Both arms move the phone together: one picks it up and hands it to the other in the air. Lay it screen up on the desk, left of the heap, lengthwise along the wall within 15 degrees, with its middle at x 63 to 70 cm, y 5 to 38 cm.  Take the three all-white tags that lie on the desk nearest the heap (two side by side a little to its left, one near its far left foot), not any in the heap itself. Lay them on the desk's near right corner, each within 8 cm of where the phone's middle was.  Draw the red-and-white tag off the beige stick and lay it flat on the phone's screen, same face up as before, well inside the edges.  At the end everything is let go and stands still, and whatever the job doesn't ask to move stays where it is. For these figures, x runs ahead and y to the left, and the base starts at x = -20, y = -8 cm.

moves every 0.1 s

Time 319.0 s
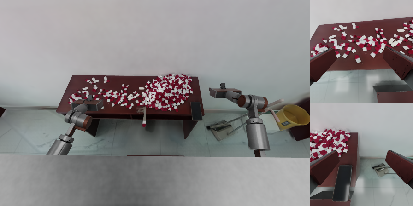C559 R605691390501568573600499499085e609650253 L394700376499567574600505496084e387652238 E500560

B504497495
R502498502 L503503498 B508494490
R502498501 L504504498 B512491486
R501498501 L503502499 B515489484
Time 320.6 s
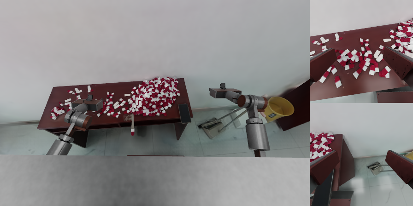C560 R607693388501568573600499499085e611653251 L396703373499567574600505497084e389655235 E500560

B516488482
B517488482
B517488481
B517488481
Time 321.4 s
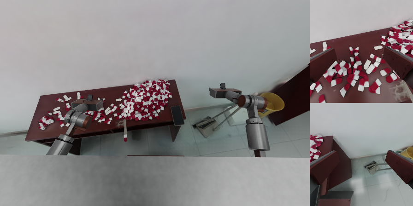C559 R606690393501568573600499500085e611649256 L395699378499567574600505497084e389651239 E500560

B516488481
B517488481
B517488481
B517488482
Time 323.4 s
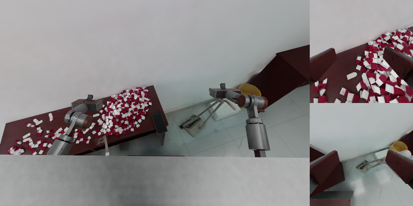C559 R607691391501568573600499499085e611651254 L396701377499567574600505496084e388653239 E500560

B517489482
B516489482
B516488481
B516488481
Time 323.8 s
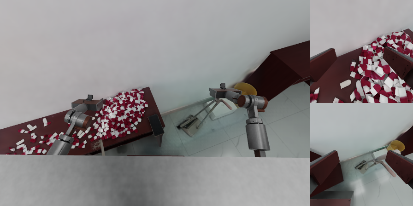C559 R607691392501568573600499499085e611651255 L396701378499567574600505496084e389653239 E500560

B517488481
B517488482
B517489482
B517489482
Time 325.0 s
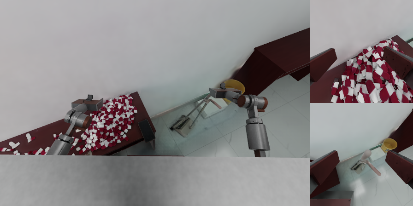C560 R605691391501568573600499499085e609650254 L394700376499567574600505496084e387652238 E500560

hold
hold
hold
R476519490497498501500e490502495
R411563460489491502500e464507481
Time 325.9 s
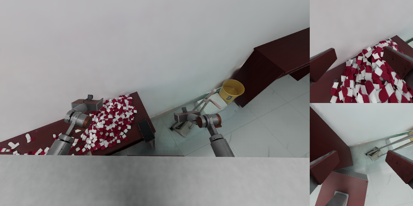C560 R540726356482582554597507522085e583652240 L394700376499567574600505496084e387652238 E500560

R379528418491486504500e452493472
R414517441495490502500e465494480
R407508433495488503500e463490478
R415504438496489503500e466490480
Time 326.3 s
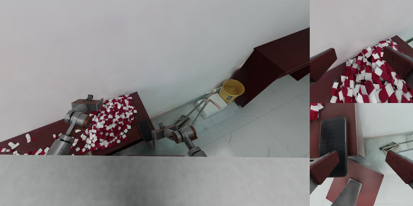C560 R499733328470586542591514538085e568649231 L394700376499567574600505496084e387652238 E500560

R455499467498495502500e483494489
R493498495
hold
hold
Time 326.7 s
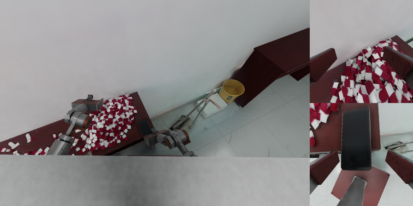C560 R492733323468586540590515540085e564648229 L394700376499567574600505496084e387652238 E500560

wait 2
R497504499e499499502
R491511496e495498504
R489511495e494498504
R494504498e496499502
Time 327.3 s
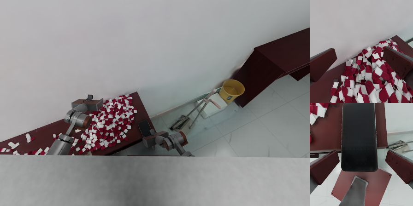C560 R489737321468586540590515540085e563647230 L394700376499567574600505496084e387652238 E500560

hold
hold
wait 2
R499501500
R499501501500499500500
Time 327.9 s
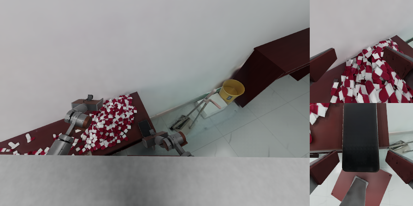C560 R489737321468586540590515540085e563647230 L394700376499567574600505496084e387652238 E500560

R498502500e507503508
R497503500e507503510
R496503500
R494503499
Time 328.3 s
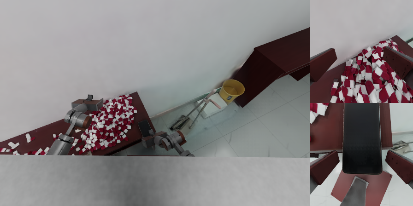C560 R487738321468586540590515541085e564648233 L394700376499567574600505496084e387652238 E500560

R494502498
R495501498500499499500e503501507
R496502498501499498500e504501508
R497502500502500497500
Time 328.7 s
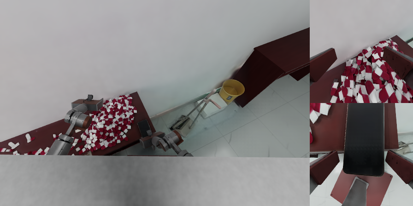C560 R485739321469586541590513541085e564648235 L394700376499567574600505496084e387652238 E500560

R499503500502500497500
R499503500502500496500
R501503500502500496500e500500508
R500503500502500496500e502501510
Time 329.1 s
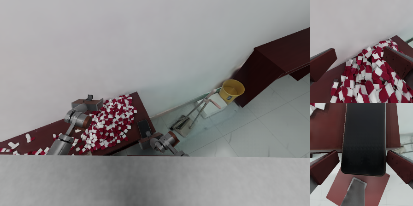C560 R484740320474586543591507541085e562648236 L394700376499567574600505496084e387652238 E500560

R502504502502500495500
R502504502502499496500
R502502501501499497500
R501501500
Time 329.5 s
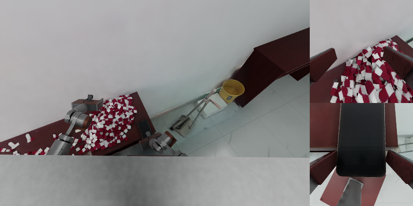C560 R485742321478587545591501542085e562647238 L394700376499567574600505496084e387652238 E500560

Re503501506
Re504501505
R501500501501500499460
R501500501500500500460
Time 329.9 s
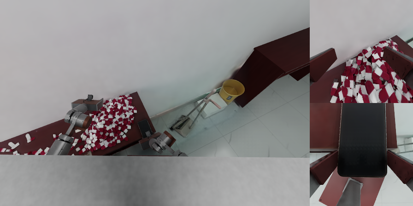C560 R485742321479587545591500542080e562647239 L394700376499567574600505496084e387652238 E500560

R500500500500500500460
R499500500500501500460
R500500500500500500460
R500498500
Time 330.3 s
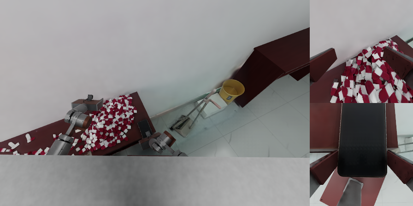C560 R485742321479587545591500542080e562647239 L394700376499567574600505496084e387652238 E500560

R501497500
R501495500
R500492500
R500490500e508503506
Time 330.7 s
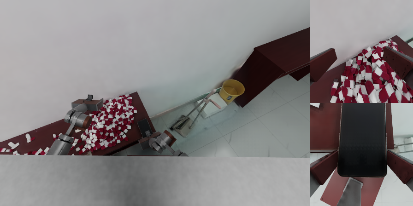C560 R485739321479587545591500542080e562648239 L394700376499567574600505496084e387652238 E500560

R500490500e510503507
R501491501
R501491501
R500493500
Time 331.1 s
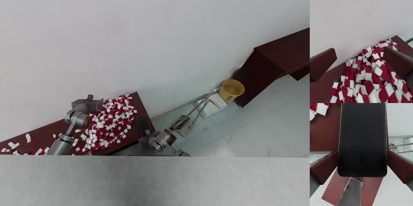C560 R485735322479587545591500542080e565649240 L394700376499567574600505496084e387652238 E500560

R500496500
Re505501506
Re505501507
hold
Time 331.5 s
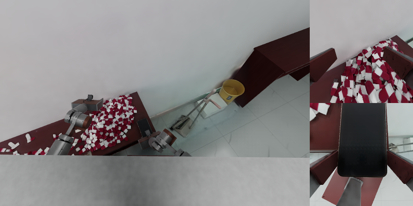C560 R485735321479587545591500542080e567649241 L394700376499567574600505496084e387652238 E500560

hold
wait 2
Re501500501
R501500502499497499490e502500504
R502500505498493498490e503500509
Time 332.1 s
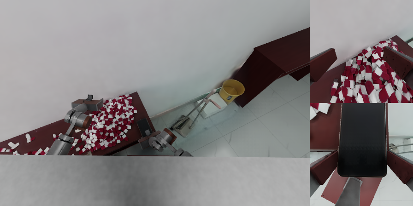C560 R485735321478588543589500546080e567649242 L394700376499567574600505496084e387652238 E500560

R502498506498491498490e505500512
R502497508498489498490e507500515
R501495510498487498490e507500518
R501493510497485498490e508499520
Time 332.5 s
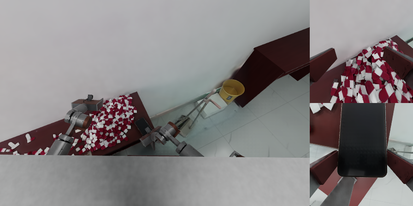C560 R486733324474590535578499562080e570649249 L394700376499567574600505496084e387652238 E500560

R500491511498484499490e509498521
R499489512499484500490e509498520
R498487511499484501490e508498519
R498486510499485502490e508497518
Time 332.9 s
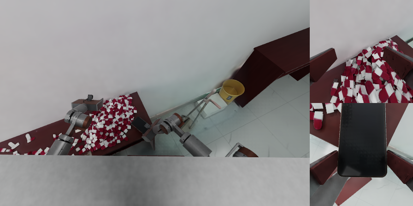C560 R485728329465590526560500580080e573648257 L394700376499567574600505496084e387652238 E500560

R498486509500487502490e507497517
R497487508500489502490e506497514
R498490506500491502490e504498511
R499494504500495501490e503499506
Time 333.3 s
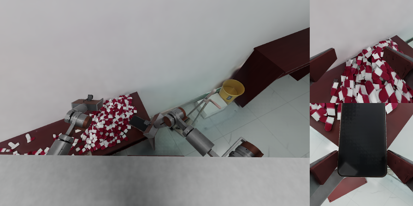C560 R484724332459589520547501588080e576648262 L394700376499567574600505496084e387652238 E500560

R500498501e501499502
hold
hold
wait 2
R500499501500499500490e500499502
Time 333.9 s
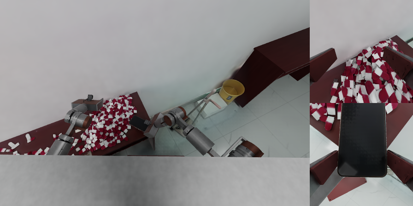C560 R484723332459589519546502589080e576647263 L394700376499567574600505496084e387652238 E500560

R501498504500495499490e501497508
R502496508500490499490e500494517
R503492512499485499490e500491524
R503488514499482499490e500488530
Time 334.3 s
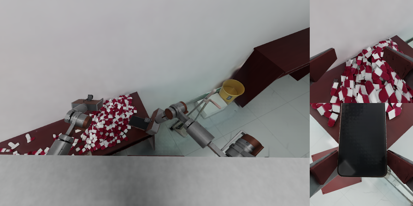C560 R485721335458590511528502596080e576644271 L394700376499567574600505496084e387652238 E500560

R502483516499481500490e500485533
R502479517500480502490e500483533
R502477518500481503490e501483531
R501476517500483503490e500482529
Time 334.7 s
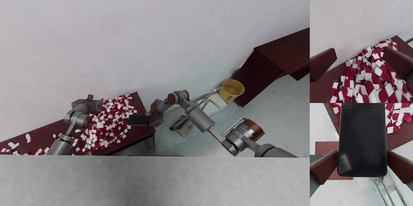C560 R486713342454589497498502600080e576638284 L394700376499567574600505496084e387652238 E500560

R500476515501485504490e500484524
R500480511501489504490e501488518
R500488507501494502490e500492511
R500495503e499496504
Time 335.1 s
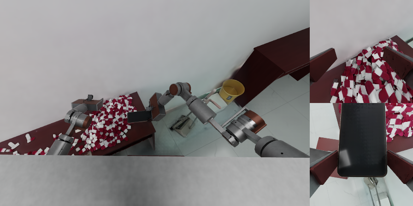C560 R486706346451587492485500599080e577634291 L394700376499567574600505496084e387652238 E500560

hold
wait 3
L506500499499502500500e501500501
L521499496496506502500e505500505
L540498492492512503500e510501511
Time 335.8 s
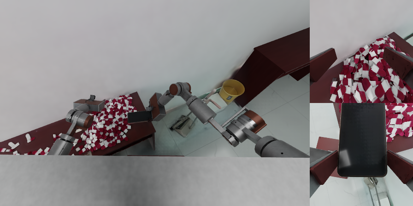C560 R486706346451587492484500599080e577634291 L401701375503570571599507489084e389653239 E500560

L557495488490518504500e513501515
L568490482489523504500e516501517
L571486476489526504500e517500518
L568483472491527503500e516499517
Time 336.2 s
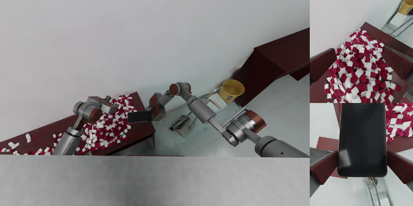C560 R486706346451587492484500599080e577634291 L429696365520582554588510453084e395653246 E500560

L559482472493526503500e515499514
L545484476495521502500e512499512
L526489485498513501500e507499507
L509496495499505501500e503500503
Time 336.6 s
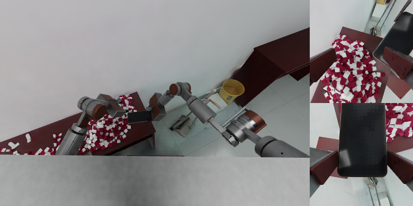C560 R486706346451587492484500599080e577634291 L446691356530585542571509431084e399653250 E500560

hold
hold
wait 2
L510501496500505501500e500500502
L532504486499518505500e502498511
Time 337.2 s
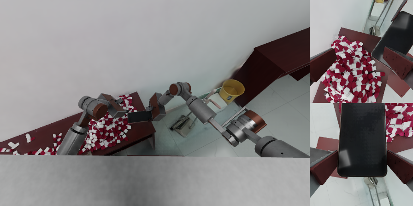C560 R486706346451587492484500599080e577634291 L447691356531586541569509429084e400653251 E500560

L550507475498532510500e503497521
L553508468499538512500e503495526
L543507469499535510500e503495523
L525505479499523507500e503496516
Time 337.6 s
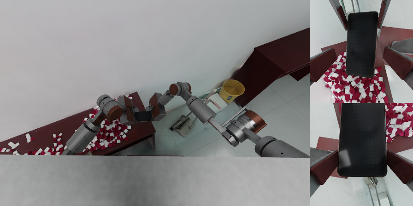C560 R486706346451587492484500599080e577634291 L470695342533592521518515403084e402651261 E500560

L509501492500508503500e501498506
hold
hold
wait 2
L500505502e499500500
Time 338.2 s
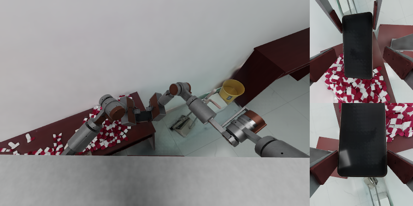C560 R486706346451587492484500599080e577634291 L471696341532593519514515402084e402650262 E500560

L499516503e498500499
L498517503e497500498
L499508502e499500500
hold
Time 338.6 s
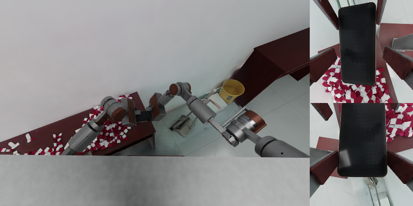C560 R486706346451587492484500599080e577634291 L470700342532593519514516402084e401650262 E500560

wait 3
L500500501
L499501501
L499502502
L499504503
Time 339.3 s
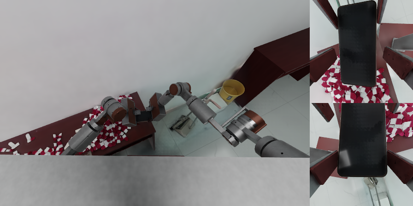C560 R486706346451587492484500599080e577634291 L470701342532593519514516402084e401650263 E500560

L499504504e493498508
L499503505e492497509
L499501505
L499501504499499500500
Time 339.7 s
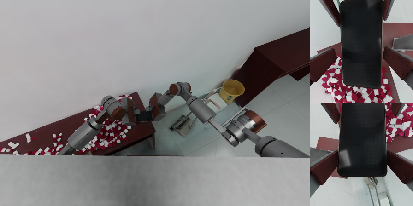C560 R486706346451587492484500599080e577634291 L470703344532593519514515402084e399650265 E500560

L499501504
L499501504
L500502503498500499500
L500502503e495496510
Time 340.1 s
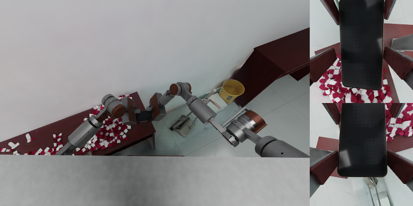C560 R486706346451587492484500599080e577634291 L470703345533593517515513402084e399649266 E500560

L499501502499500500500e494497509
L499501501498500500500
L500502501497500500500
L500502501497500500500
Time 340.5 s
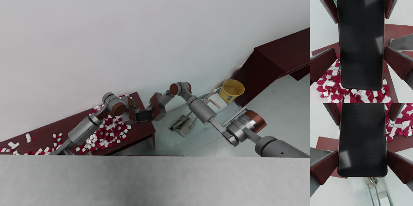C560 R486706347451587492484500599080e577634291 L470704345533593513515509401084e398648270 E500560

L500501501498500500500
L499501500498500499500
L500502499497500499500
L500502499
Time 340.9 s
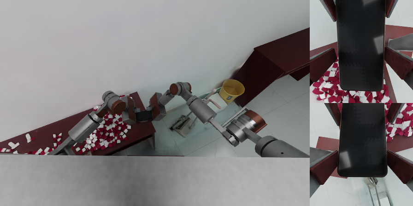C560 R486706346451587492484500599080e577634291 L470705345534594510515505401084e398648271 E500560

L500501500498500500500
L500502499497500500500e496497508
L500502499e495497507
L499501500499500500500
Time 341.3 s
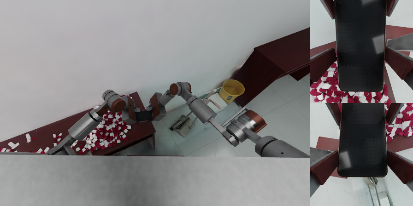C560 R486706346451587492484500599080e577634291 L470706345534594508515503401084e397647273 E500560

L500501499498500500500
hold
hold
hold
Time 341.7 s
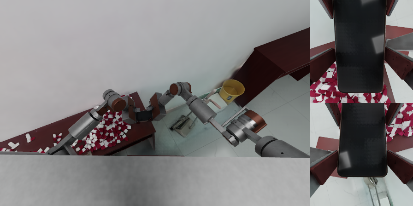C560 R486706346451587492484500599080e577634291 L470706345534594506515501401084e397646274 E500560

L500500500499500499460
L500500500499500499460
L500500500500500500460
L500500500500500500460
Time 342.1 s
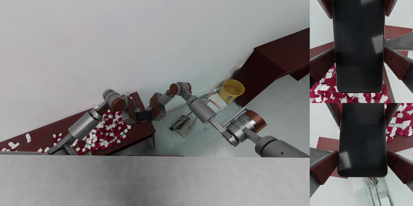C560 R486706346451587492485500599080e577634291 L470706344534594506514501401080e397646274 E500560

L500500500500500500460
hold
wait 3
R500500500500499500514
R500500500500499500505
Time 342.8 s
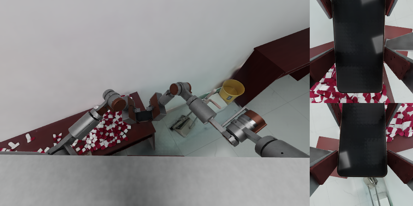C560 R486706346451587492483500599084e577633291 L470706344534594505515500401080e397646274 E500560

hold
hold
hold
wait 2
R500498500
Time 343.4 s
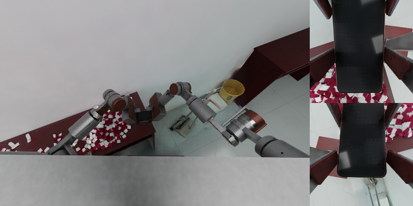C560 R486706346451587492483500599085e577633291 L470706344534594505515501401080e397646274 E500560

R501497500
R502493501
R503489501
R504489500
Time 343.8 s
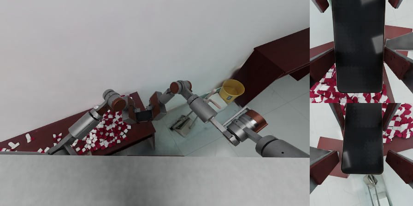C560 R487702346451587491483500599085e578633291 L470706344534594505515501401080e397646274 E500560

R504489500
R503493501
R502495501
R501497500
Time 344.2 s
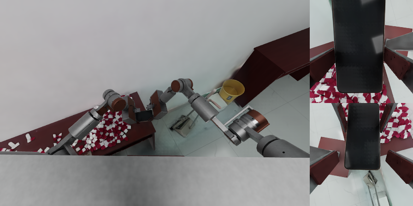C560 R487699346451587491483500599085e579634292 L470706344534594505515501401080e397646274 E500560

hold
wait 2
R504500499499502501500e504503496
R516500495498505503500e516512487
R533500491497508506500e532522474
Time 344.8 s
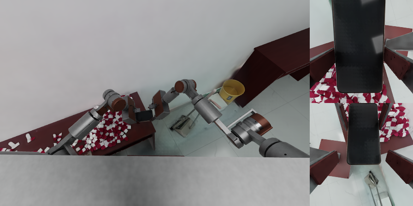C560 R492698345447585493488501599085e585637287 L470706344534594505515501401080e397646274 E500560

R551501488497510507500e544527462
R568500485498513505500e552527452
R579499482499514503500e555523445
R583499480500513500500e554516444
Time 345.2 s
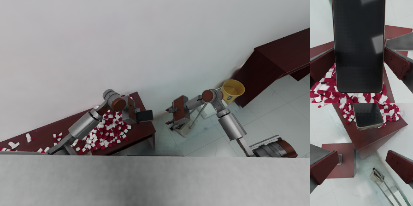C560 R521697339441581502507502600085e605647268 L470706344534594505514501401080e397646274 E500560

R577498479501511498500e548509449
R562497481502508498500e538504458
R538498487501505498500e523501474
R515500494e508500490
